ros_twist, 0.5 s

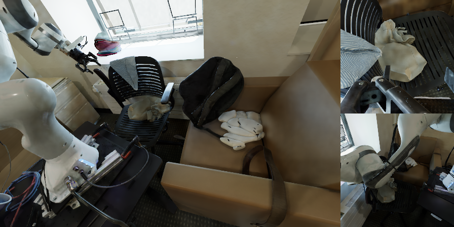R 470 419 158, 17 -61 -77, -98 -6 -17, 78. Camera 30 -551 533, 51 48 -71, 52 -83 -19

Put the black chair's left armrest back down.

twist: {linear: {x: -0.031, y: 0.099, z: 0.055}, angular: {x: 0.03, y: -0.25, z: 0.20}}
gripper: {position: 0.078}
